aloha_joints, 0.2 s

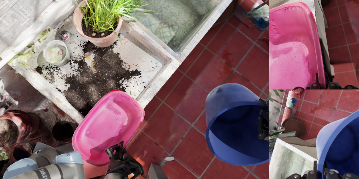R joints -67 -70 -101 -73 79 110, 482 -294 433, 46 0 -89, -89 -1 -46, 12. L joints -146 -81 -145 -29 124 -23, 219 16 111, 58 14 -80, -34 -85 -39, 10. Camera 319 1 960, 15 6 -99, 36 -93 0
[-2.543, -1.420, -2.528, -0.506, 2.161, -0.405, 0.11, -1.163, -1.219, -1.761, -1.281, 1.386, 1.924, 0.13]

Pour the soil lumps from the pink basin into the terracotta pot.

[-2.548, -1.426, -2.527, -0.503, 2.165, -0.410, 0.00, -1.163, -1.219, -1.761, -1.281, 1.386, 1.924, 0.00]
